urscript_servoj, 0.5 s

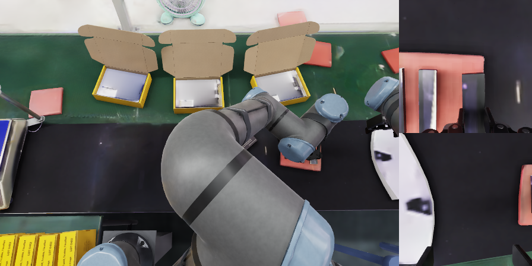R joints -120 -104 -115 -51 90 158, 372 -593 168, 0 0 -100, 15 99 0, 88. L joints -134 -129 -95 -46 90 -218, 368 -330 56, -1 0 -100, 11 99 0, 25. Camera 105 10 903, 35 -1 -94, -1 -100 1
servoj([-2.1026, -1.8206, -1.9994, -0.8907, 1.5728, 2.7558]) # right
rq_move(0) # right
servoj([-2.3448, -2.2553, -1.6585, -0.8003, 1.5705, -3.8098]) # left
rq_move(183) # left

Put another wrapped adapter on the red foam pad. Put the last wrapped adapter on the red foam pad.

servoj([-2.1233, -1.7748, -1.9281, -1.0073, 1.5728, 2.7349]) # right
servoj([-2.3665, -2.3164, -1.6296, -0.7688, 1.5705, -3.7860]) # left
rq_move(223) # left
